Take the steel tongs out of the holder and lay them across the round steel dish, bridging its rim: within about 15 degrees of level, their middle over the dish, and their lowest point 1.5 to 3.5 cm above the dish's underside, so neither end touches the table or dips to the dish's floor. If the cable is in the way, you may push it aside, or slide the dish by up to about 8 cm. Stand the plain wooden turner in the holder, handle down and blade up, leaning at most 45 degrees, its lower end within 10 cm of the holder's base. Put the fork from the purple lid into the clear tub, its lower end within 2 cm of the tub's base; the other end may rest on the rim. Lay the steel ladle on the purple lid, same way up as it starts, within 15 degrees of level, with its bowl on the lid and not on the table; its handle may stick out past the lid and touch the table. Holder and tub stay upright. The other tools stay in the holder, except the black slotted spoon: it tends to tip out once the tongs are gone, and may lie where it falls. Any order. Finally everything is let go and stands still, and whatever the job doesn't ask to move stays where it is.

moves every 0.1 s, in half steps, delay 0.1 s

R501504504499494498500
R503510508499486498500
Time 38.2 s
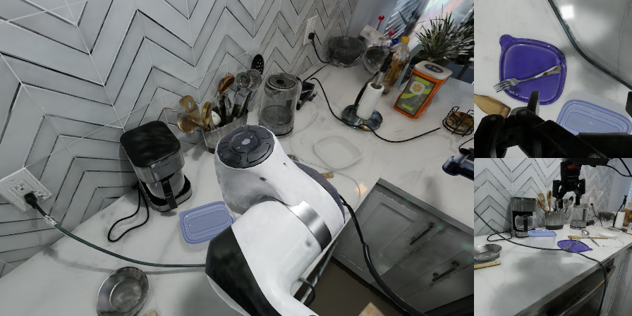C549 R509640316509598515422516439088e581569215

R506520517498472494490
R510528526497462492490
R513536534497452492484
R512540538497448491492
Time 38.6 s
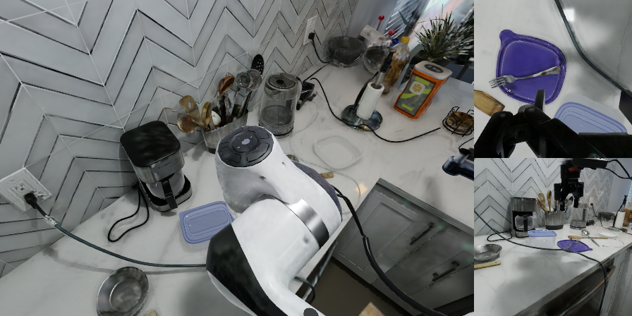C549 R510643318509599514432517428077e581569217

R513540540498446490486
R513540540498444490493
R512540538498444490487
R514540538498444490493
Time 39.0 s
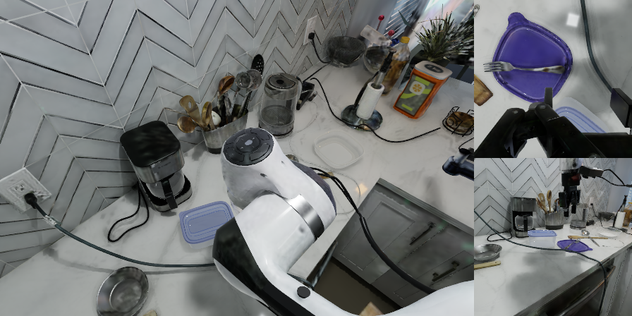C549 R511649323510599514454517413063e580568221

R514538538498444490487
R514538538498444490492
R512538538498442490489
R512538538498442490495
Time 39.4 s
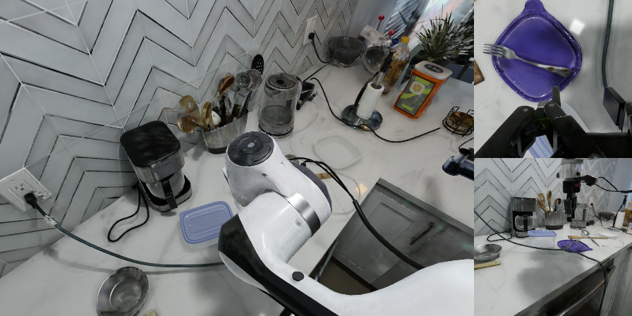C549 R513655328511598514480516403049e579568225

R512538538498444490492
R513538540498444490500
R513538540498444490494
R512538538498444490500
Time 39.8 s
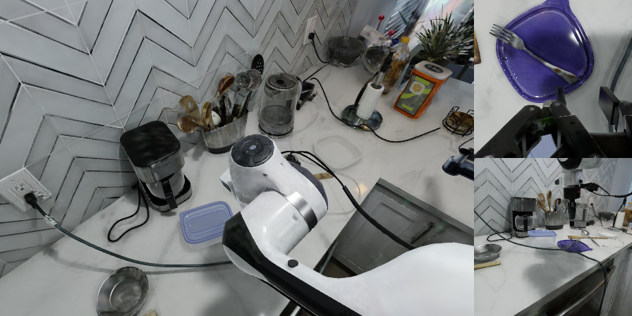C549 R515660333512598515507514401040e577567229

R512538538498444490500
R510538539498442490500
R510538539498442490500
R512538538498442490500
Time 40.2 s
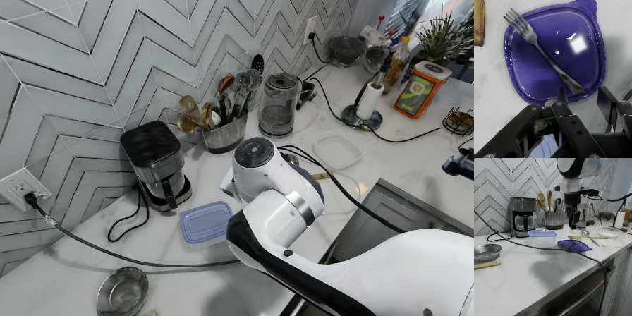C549 R517666337512598516534511407038e575567233

R512538538498444490500
R512538538498444490500
R512538538498444490500
R510538539498444490500
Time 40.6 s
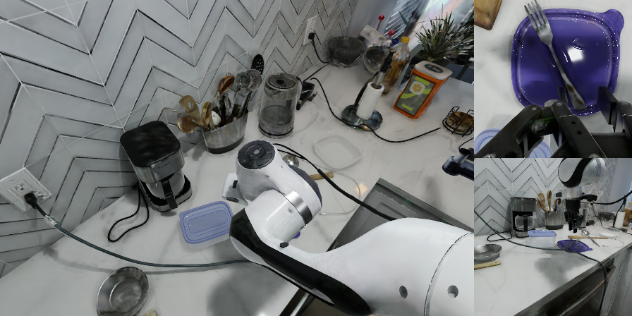C549 R518672342513598517558506419038e572568237

R510542539498444490500
R510544539497444491500
R510554533499452492500
R508558527500462494500
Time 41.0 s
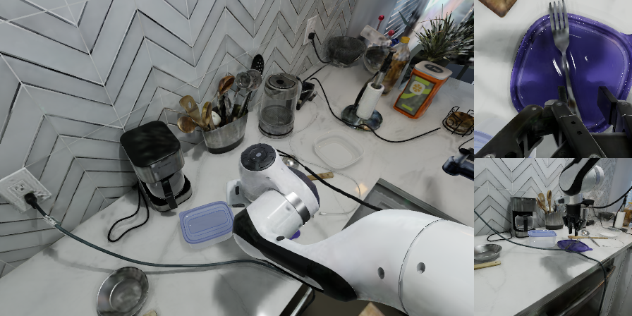C549 R520679347513598517577501437038e569568242

R505552519500472496500
R503548514501482497500
R502538510502488499500
R503532508502492499500
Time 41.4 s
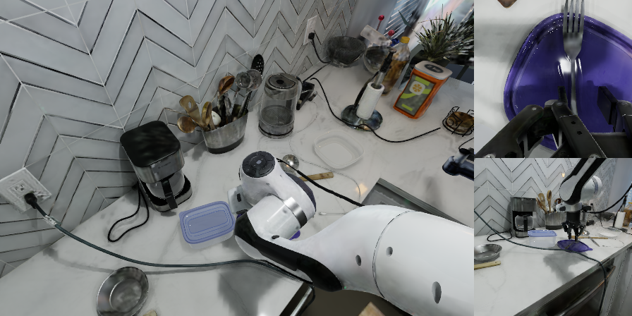C549 R520687349513598517583499444038e566569245

R502526506503494501500
R502518506504494500500
R501516504
R503516503
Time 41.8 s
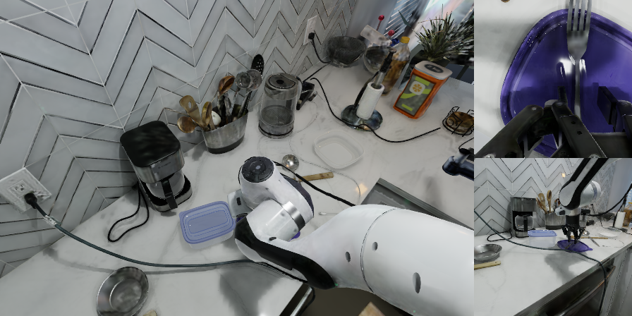C549 R520690349513598518584499445038e564570247

R503518503
R504520505
R504514505
R504508505
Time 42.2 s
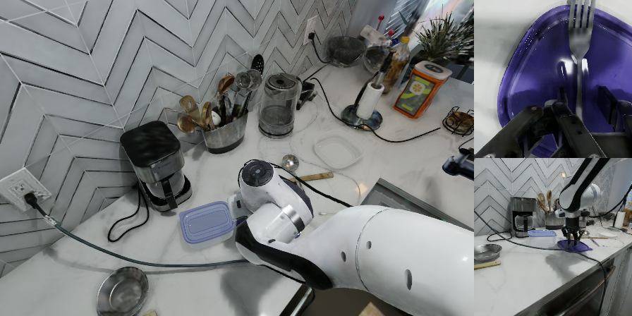C549 R520693349513598518584499446038e564570248

R504502505
R504498505
R504498505
R505498502
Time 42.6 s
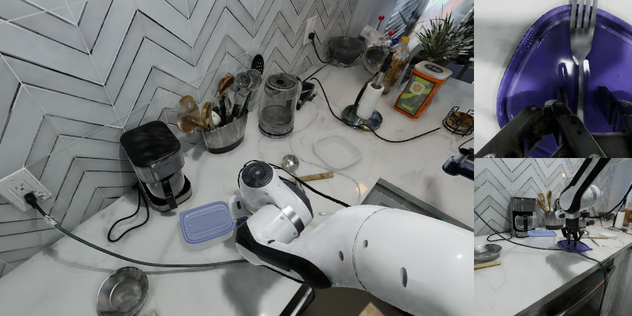C549 R520693349512597519584500446038e563570249

hold
hold
hold
R500498496
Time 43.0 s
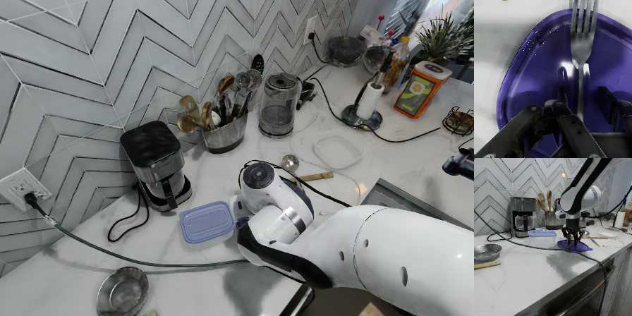C549 R521694350512597520585500447038e564570249

R500498496
R500498496
hold
hold
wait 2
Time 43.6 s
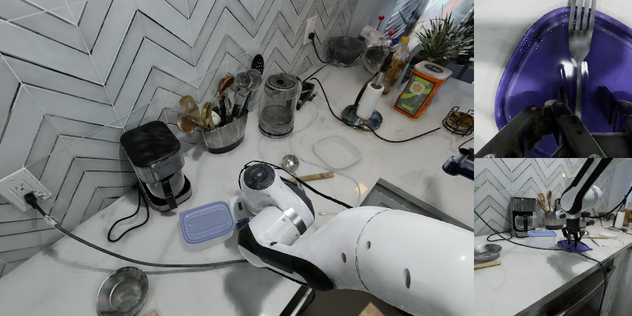C549 R521693349512597520585500447038e564570248

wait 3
R499500503500502500462
R499500503500502500462
R499500503500502500464
R499500503500502500474
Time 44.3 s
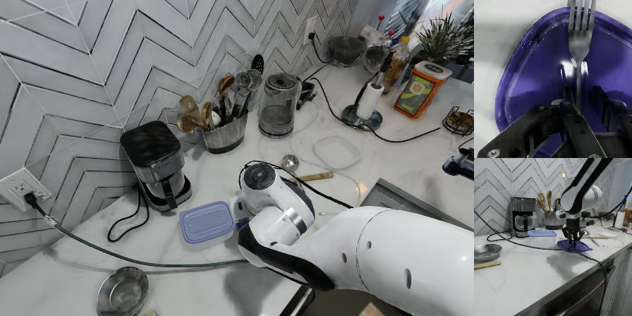C549 R521693349512597520585500447018e564570248

R498500501500502500483
R498500501500502500491
R498478501500502500493
R499456503498502501493
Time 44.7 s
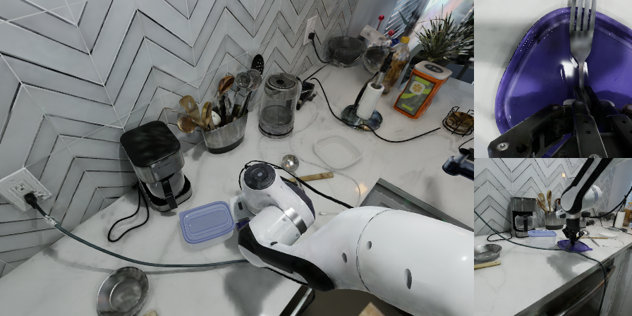C549 R521693349512597520585500447007e565570248

R508432510498508501493
R515416518499514503493
R528422530498526507493
R538436539499536509493
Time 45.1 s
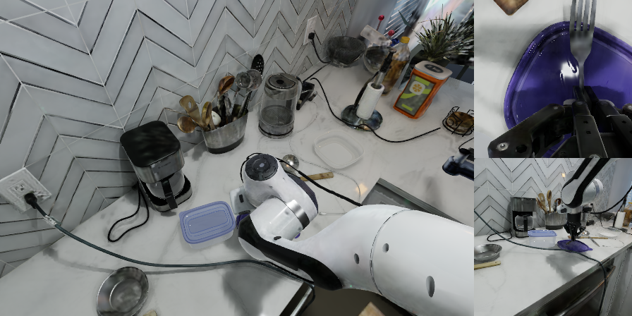C549 R522683352512597521582502443007e567569246

R549456550498546511493
R554470559499552513493
R554478565497556514493
R554482570497556514493
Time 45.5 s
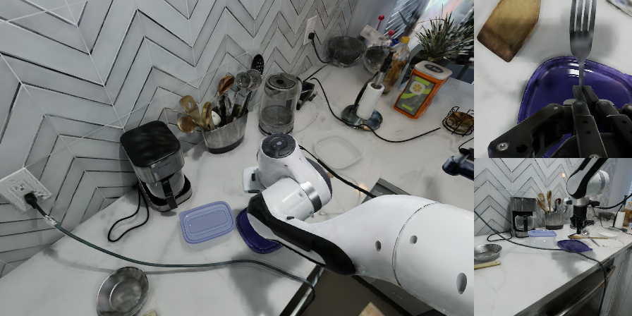C549 R531677360510597520566508426007e569569246

R551484575497558514493
R550484577497558514493
R548486578497558514493
R549486580497558514493
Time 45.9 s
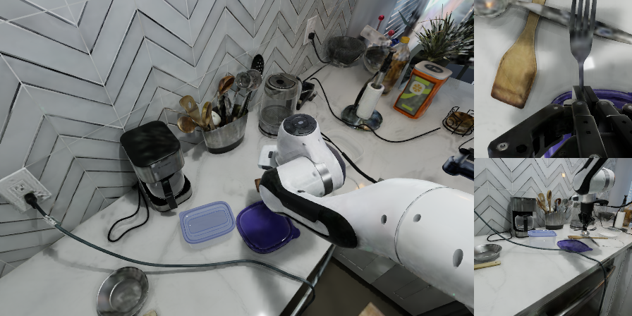C549 R541673370509598518542513410007e568570250

R549488580497556516493
R550488582497556516493
R550490582497556516493
R549492580497558514493
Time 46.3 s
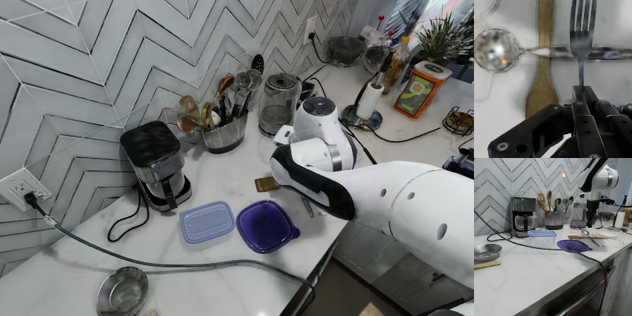C549 R550670380506598518515517402007e566572256

R547494581497558514493
R548496583497556516493
R548500583497556516493
R548502584497556516493
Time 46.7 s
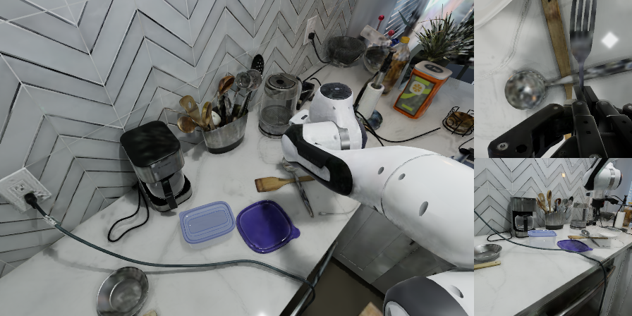C549 R559668390504598518485518403007e564575263

R548504584497556516493
R547504585497556516493
R547506587497556516493
R547508587500556517493
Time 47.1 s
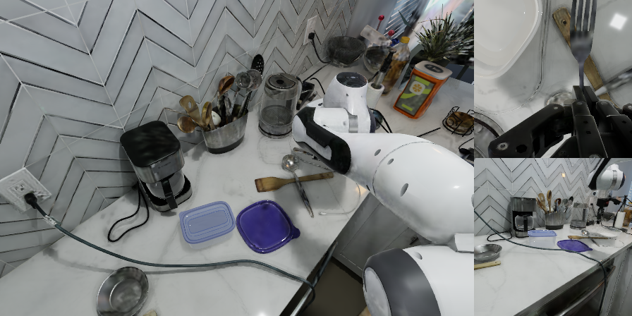C549 R568667400502598518457517411007e564579271

R550510588500556517493
R550514588498554518493
R550516588498554518493
R550516590498554518493
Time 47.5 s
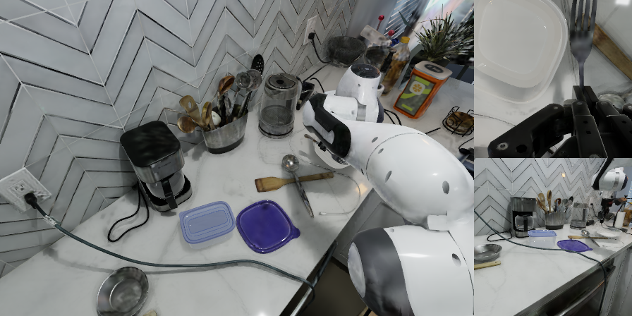C549 R576667410500598519435515425007e564585279

R549518591500554517493
R549518591500554517493
R546520590500554517493
R541520583498548518493
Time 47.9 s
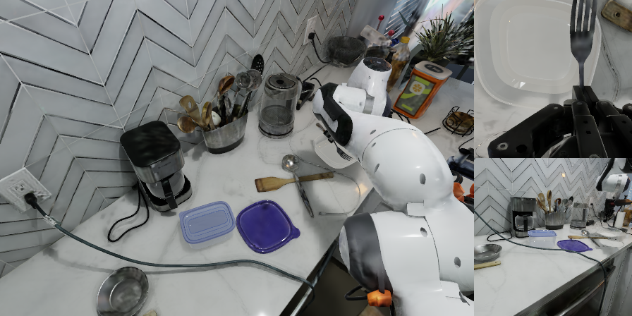C549 R587667422499598522414510450007e566594289

R532520569499538513493
R525520561499532513493
R518518553498526511493
R514516548498524511493
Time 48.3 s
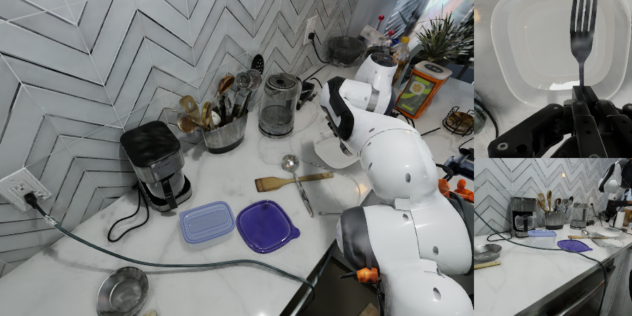C549 R593668429499597522406507467007e569602296

R512516543498520511493
R509516535500516511493
R502518529499510509493
R500518523499510509493
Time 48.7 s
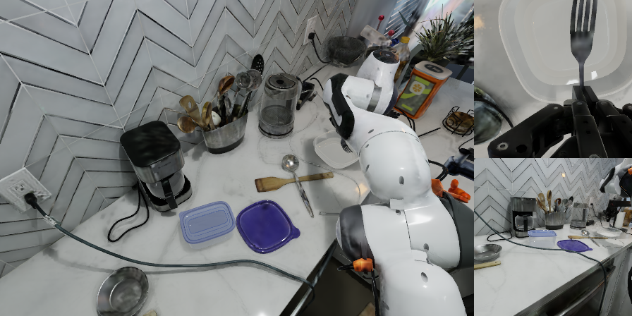C549 R596668433499597523403505476007e572607300

R500516523497510510493
R502516523498510511493
R505516524498510511493
R501518519499506509493
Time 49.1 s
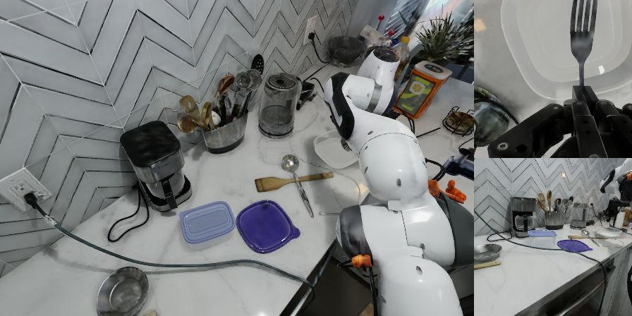C549 R597668435500597523402504481007e574611302

R497518514499504509493
R491518510499500509493
R488516509499500509493
R488514507499500509493
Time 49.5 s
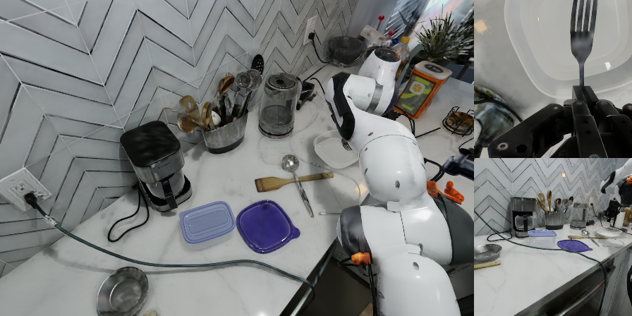C549 R598669436500597524402504483007e575613303

R489516506497500510493
R491514505498500507493
R498510505
R499504503
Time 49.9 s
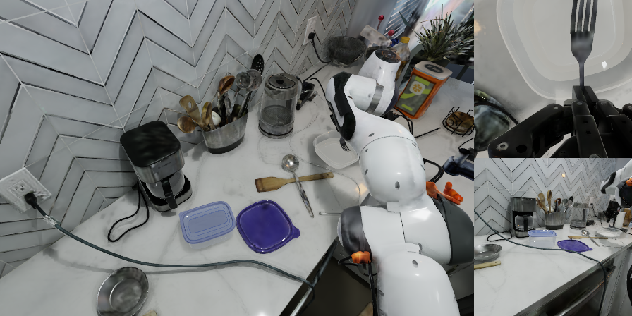C549 R597671437497597523401501483007e576615304

hold
R496496500
R497496499
hold
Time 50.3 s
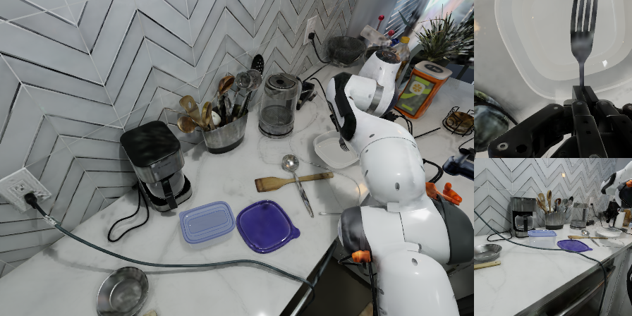C549 R597670437496597523402500483007e576616304

hold
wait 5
R500522496
R502542493498502501493
R502554493
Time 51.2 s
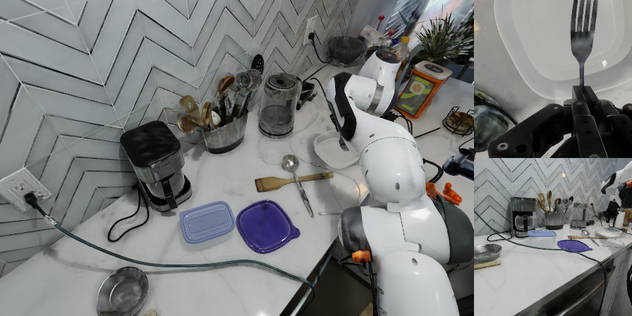C549 R597672437496597522401500483007e576616304

R499556498
R498548501
R496538501
R494530502
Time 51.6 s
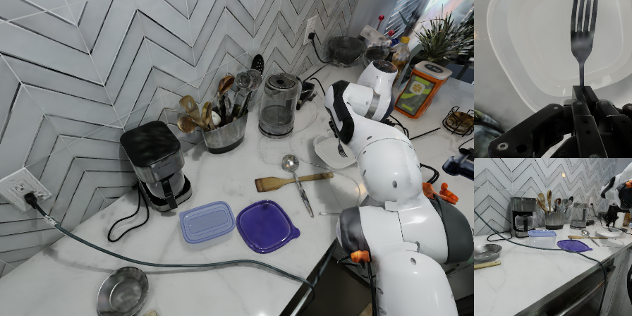C549 R598680436496598521401499485007e576616305

R494520502
R496518501
R496518501
R496518501
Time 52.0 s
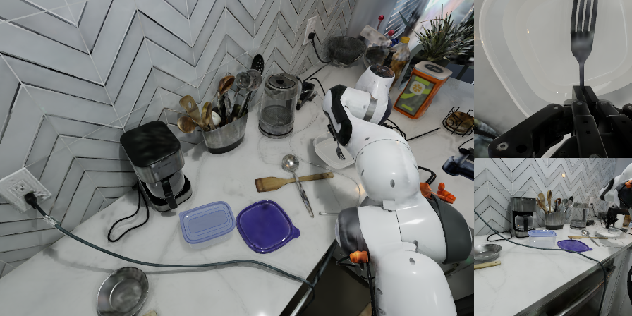C549 R598683436496598521401499485007e575617305

R496520501
R496516501
R496510501506498498493
R497506503506498498493
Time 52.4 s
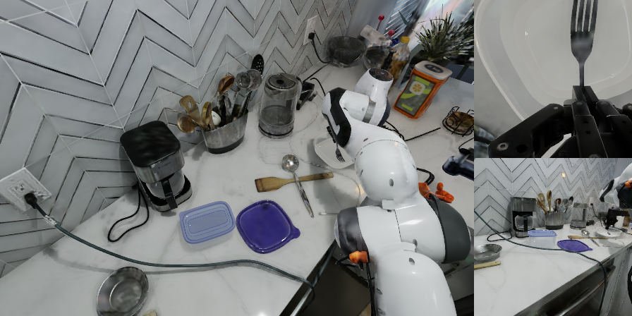C549 R598685436496598521401499486007e575617305

R496502501506496498493
R496500500
R496498500
R497498497
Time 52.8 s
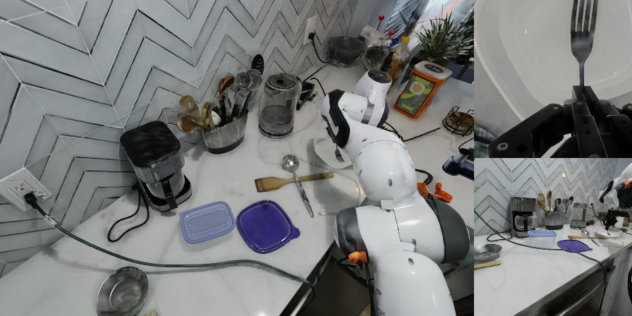C549 R597686437497597522401500486007e574616304

R498496494
R500494494
R502496495
R503498497
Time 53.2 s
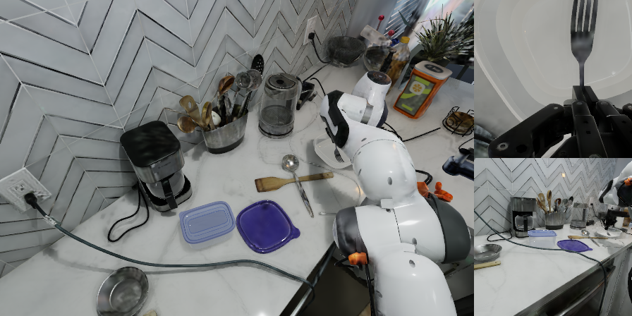C549 R597686437496597523401500484007e573615304

hold
hold
hold
hold
